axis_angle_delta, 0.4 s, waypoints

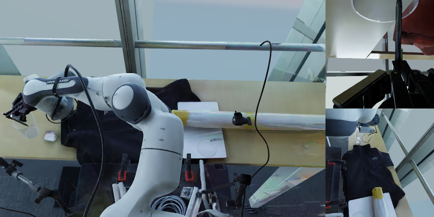R 465 617 203, -23 84 -49, -96 -26 1, 10. Camera -124 -38 1263, 52 3 -85, 5 -100 0

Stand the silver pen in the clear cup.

position: 2.1 0.3 -6.7; rotation: -0.04 -0.22 -0.97 1.8; gripper: 0.0
